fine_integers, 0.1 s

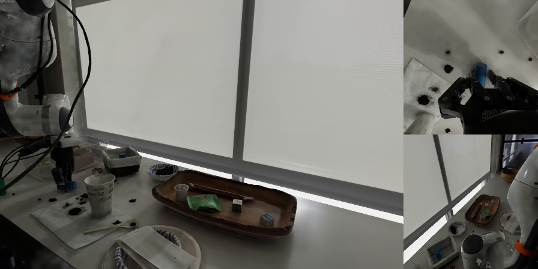R 419 384 17, 1 1 -100, 77 64 1, 43. Camera -5 -461 419, 84 49 -23, 51 -86 3
41895,38436,1679,13372,28353,139,4266

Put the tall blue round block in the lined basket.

41801,38414,1662,13498,28294,137,209
